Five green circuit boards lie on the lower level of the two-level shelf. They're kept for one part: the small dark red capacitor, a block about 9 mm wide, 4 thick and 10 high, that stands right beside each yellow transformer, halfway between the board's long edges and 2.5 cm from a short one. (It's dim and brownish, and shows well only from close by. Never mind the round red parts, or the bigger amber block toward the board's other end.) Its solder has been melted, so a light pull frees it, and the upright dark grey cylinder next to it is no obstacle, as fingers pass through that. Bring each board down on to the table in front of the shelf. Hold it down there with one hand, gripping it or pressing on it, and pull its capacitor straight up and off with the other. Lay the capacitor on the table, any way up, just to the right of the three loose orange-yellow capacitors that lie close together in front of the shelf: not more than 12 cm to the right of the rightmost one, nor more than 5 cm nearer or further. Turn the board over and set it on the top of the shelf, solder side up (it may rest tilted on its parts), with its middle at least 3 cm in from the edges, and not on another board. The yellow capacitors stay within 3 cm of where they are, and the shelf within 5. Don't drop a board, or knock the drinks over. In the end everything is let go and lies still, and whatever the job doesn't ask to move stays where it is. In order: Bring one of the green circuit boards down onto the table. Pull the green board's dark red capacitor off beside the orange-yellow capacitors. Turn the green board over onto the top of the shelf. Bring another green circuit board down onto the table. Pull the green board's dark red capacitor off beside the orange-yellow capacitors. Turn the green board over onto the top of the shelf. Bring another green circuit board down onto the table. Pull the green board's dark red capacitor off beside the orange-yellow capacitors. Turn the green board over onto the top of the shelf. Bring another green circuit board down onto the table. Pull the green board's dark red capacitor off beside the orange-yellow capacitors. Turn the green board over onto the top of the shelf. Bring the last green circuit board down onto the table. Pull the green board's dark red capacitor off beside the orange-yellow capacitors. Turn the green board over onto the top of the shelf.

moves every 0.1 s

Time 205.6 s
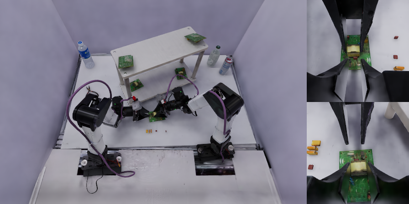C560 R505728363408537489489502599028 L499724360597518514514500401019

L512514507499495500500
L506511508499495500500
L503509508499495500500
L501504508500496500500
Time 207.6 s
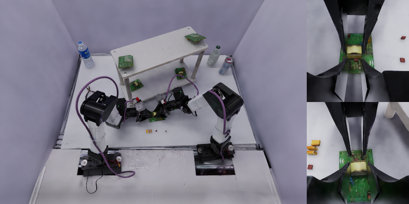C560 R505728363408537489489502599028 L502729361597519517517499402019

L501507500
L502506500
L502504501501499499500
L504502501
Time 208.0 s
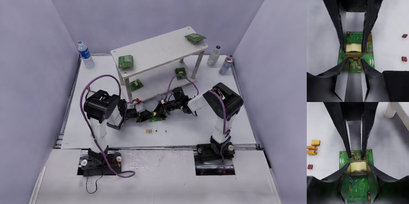C560 R505728363408537489489502599028 L502731361597518517517499402019

L505501501
L505501501
L505500501
L502499501
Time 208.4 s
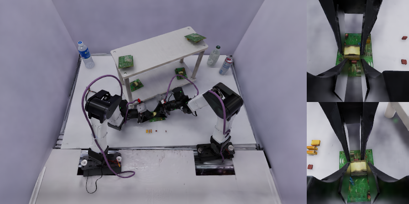C560 R505728363408537489489502599028 L504731361597518517517499402019

hold
hold
hold
hold
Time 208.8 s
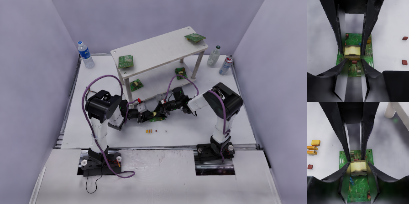C560 R505728363408537489489502599028 L504731361597519517518498402019

L500499501500500500487
L500499501500500500487
L500499501501500500491
hold
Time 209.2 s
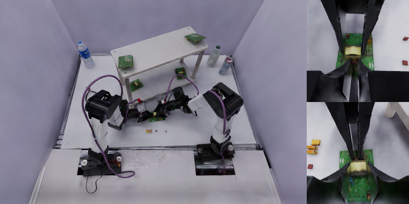C560 R505728363408537489489502599028 L504731361597519518518498402007

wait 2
R499500500
hold
R501503499499501499490 L500500500
R503507499498501497490 L500501499499501501500
R507513497496503494490 L500499498
R510520495493504491490 L499498497498501501500
R514527493491505488490 L499492497497501501500
R518533492489506486490 L498487496497501501500
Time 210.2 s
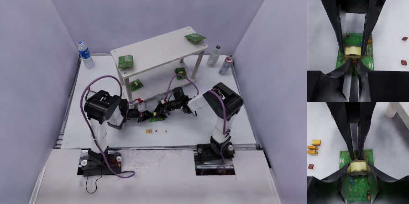C560 R505728362408537488488503599028 L504731361596521517518496402007

R521540491487508483490 L499480496
R524546490485509480490 L499474498
R528553490484511477490 L500469499503501498500
R533561489482512474490 L501465499505502497500
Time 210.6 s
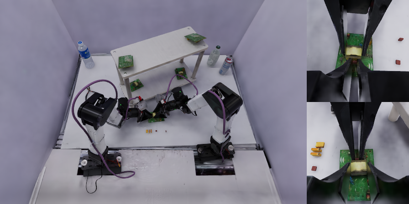C560 R504728361408536486486504599028 L503727360595525518520492402007

R537566488481513471490 L502459500507503495500
R538567486480513471490 L501466499504503497500
R532557489484511476490 L500480498501502498500
R526547491488509481490 L500487499501502499500
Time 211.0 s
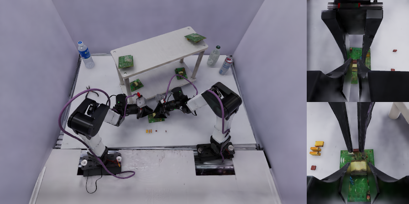C560 R504729362408536485486506599028 L504717361596520518519498402007

R516525497496506489490 L500492499
R506504502502502498490 L500495500
R504500504503502499490 L500495501
R502496506504502500490 L500495501
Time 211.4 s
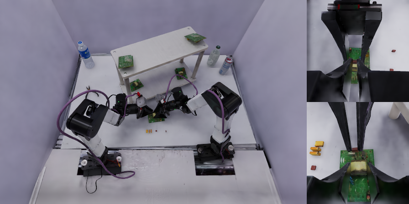C560 R504729362408536485486506599028 L503716361596520518518497402007

R503497506504503500490 L500495501
R503497506504503499490 L500495501
R503498506504503499490 L500495501
R503498505503503499490 L499496501
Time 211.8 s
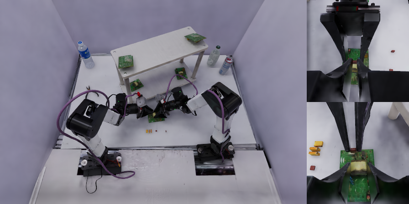C560 R504729362408536486487505599028 L504716361597520516517498401007

R503498505503503499490 L499498501
R503498505503503499490 L499499501
R503498504503502499490
R502498503
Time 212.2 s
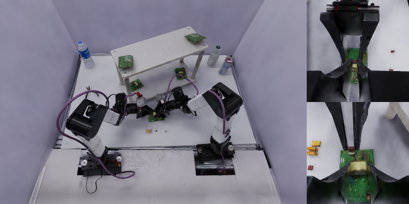C560 R504728363408537488488502599028 L504715361597519516517498401007

R502500501
R502501500
R502502499
R501502498
